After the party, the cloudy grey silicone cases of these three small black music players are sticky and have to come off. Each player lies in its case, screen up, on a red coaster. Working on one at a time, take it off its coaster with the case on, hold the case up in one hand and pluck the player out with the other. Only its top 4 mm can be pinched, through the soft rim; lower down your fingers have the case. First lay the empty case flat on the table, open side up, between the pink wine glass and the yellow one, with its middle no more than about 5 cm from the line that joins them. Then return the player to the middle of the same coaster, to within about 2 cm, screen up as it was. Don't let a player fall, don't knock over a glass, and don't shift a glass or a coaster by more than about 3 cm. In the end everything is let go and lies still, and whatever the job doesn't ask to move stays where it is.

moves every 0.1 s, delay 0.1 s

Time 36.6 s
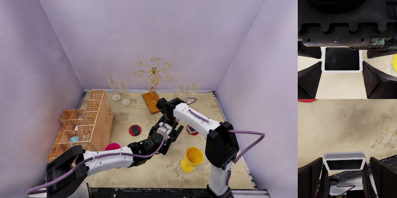C548 R523680334501600497580497440086 L521678331550552569580501441071

R498493502
R499494501
R500497500
hold
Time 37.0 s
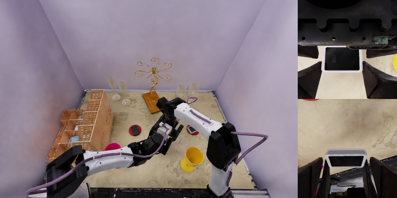C548 R523678334500600500580500441086 L521678331550552569580501441071

hold
hold
hold
R500502500
hold
hold
hold
R501502500
R501502499
R501502499
R501502499
R501502499
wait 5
R500500500500501500470
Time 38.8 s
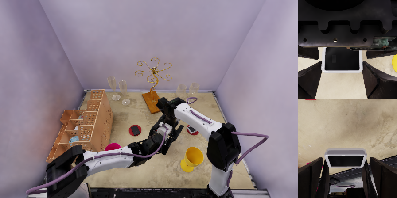C548 R523678334500600500581500441086 L521678331551552569580501440071

R500500500500501500470
R500500500500501500478
R500500501500501500490
R500500501500500500490
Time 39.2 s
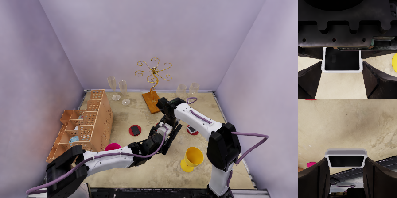C548 R523678334500600500581500441067 L521678330551552569580501440071

R500500500500500500490
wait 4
R500498501
R500495500
R500489501
R499483501
R500479501
R500478501
R500484501
R501489499
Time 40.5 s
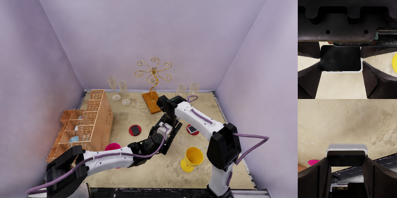C548 R523675335499600500581501441067 L521678331551551569580501440071

R500492499
R500493500
R500493500
R500493501
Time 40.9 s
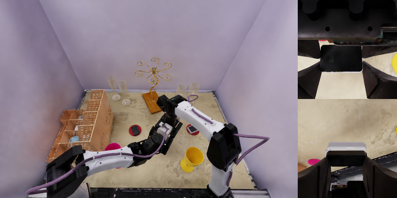C548 R523674334500600500581500441067 L521678331551551569580501440071

R500494501
R500496500
hold
hold
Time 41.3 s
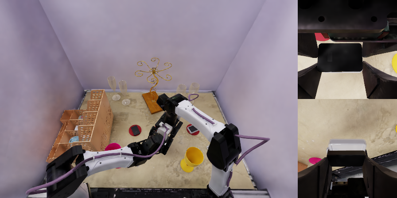C548 R523672334500600500581500441067 L521678331551551569580501440071

hold
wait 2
R501500504 L498502498
R503500506 L497502496
R508500512 L493503492
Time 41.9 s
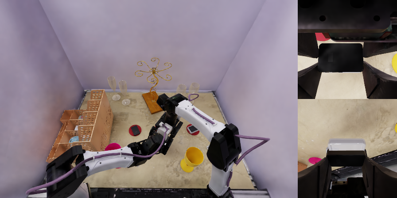C548 R523671335499600501581501441067 L521678331551551569580501441071

R513501517 L489504487
R516504525499504499490 L486507478
R518507527499506499490 L487508470
R513515527498516499490 L493512458
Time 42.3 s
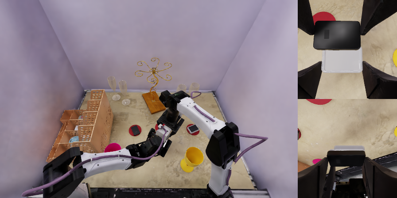C548 R526671341499600501578502438067 L518679325551553568579502439071

R509521526498524499490 L498517450501497498490
R503529531498535499490 L503525444501496498490
R498535537499543499490 L506530442501494498490
R495541545501547499490 L508532458501493498490
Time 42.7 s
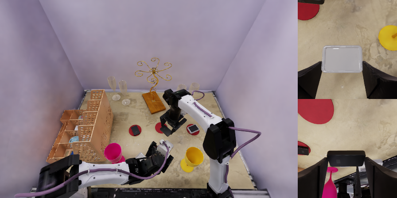C548 R529678348501600496560496420067 L521685306555552565576502435071

R495544550502549500490 L509538473501491499490
R496542546503542500490 L505538493501491500490
R498538541503536500490 L503532506501491499490
R498526530504524500490 L503517509501493497490
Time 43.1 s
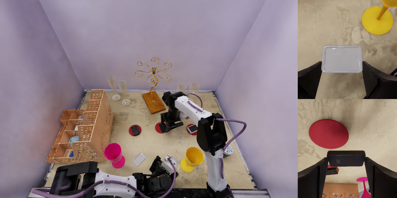C548 R528691359502600495524494403067 L525696297552554566577503436071

R498517521504516500490 L503507508502494496490
R499509514504509501490 L501502508502495497490
R501505510503505500490 L499501507502495498490
R502505507502503500490 L497503507501495500490
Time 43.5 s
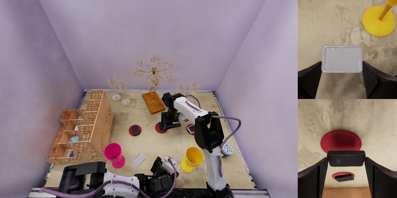C548 R527694363500600497512497401067 L527697298553552567578501437071

R502505505 L496504506501496500490
R503505505 L496504506501496500490
R502505504 L497503505501496500490
R502505503 L497502505501497500490
